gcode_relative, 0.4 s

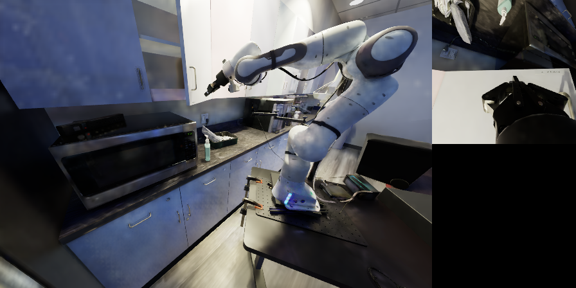R 533 -156 505, 78 -12 -62, 12 99 -4, 0. Camera 238 599 544, 26 -87 -42, -96 -30 2

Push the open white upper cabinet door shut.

G91 G1 X0.9 Y0.6 Z0.6 A0.0 B-0.2 C0.0 S0.2
